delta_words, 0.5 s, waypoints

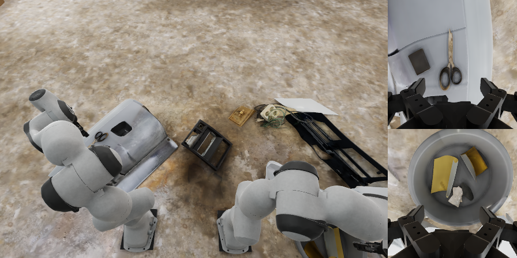R 743 959 41, 0 98 19, -100 0 1, 85. L -589 938 577, 7 99 10, -77 -1 64, 85. Camera 1246, 2 84 54, 100 -2 0

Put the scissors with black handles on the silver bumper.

done
